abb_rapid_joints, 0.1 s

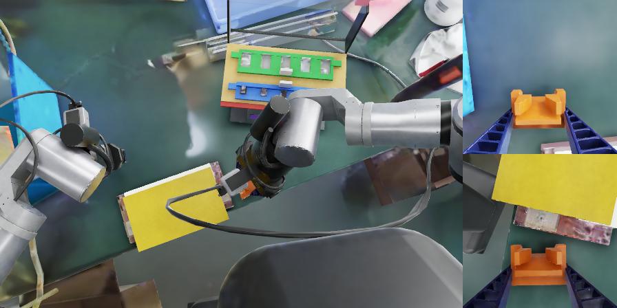R joints -73 -42 88 -93 -87 50 -140, 297 -19 27, -17 37 -91, 91 42 0, 56. L joints -28 55 -31 -105 45 79 43, 389 287 53, 28 3 -96, 10 -99 0, 56. Camera 152 36 919, 24 -4 -97, -15 -99 0
T_ROB_R: MoveAbsJ [-73.2,-41.8,88.0,-93.1,-87.3,49.8,-140.3], vmax, fine, tool0;
T_ROB_R: g_MoveTo 55.9;
T_ROB_L: MoveAbsJ [-28.1,55.3,-31.3,-105.3,44.5,79.3,42.7], vmax, fine, tool0;
T_ROB_L: g_MoveTo 56.1;

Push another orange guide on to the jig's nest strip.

T_ROB_R: MoveAbsJ [-73.9,-40.8,87.8,-92.8,-87.4,50.5,-139.9], vmax, fine, tool0;
T_ROB_R: g_MoveTo 39.5;
T_ROB_L: MoveAbsJ [-23.7,62.1,-29.0,-112.9,49.8,76.8,49.6], vmax, fine, tool0;
T_ROB_L: g_MoveTo 40.3;
